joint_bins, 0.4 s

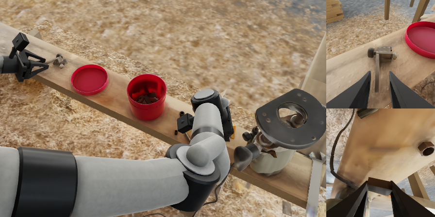R joints -53 33 -67 -63 -41 1 -60, 543 -280 42, 17 -27 -95, 86 51 0, 35. L joints 10 32 18 -92 10 10 -49, 517 348 28, 76 -46 -47, -52 -85 -1, 29. Camera -14 -384 921, 51 27 -82, 47 -88 0

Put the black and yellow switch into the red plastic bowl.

122 131 128 118 138 127 121 0 129 128 129 123 128 131 128 85
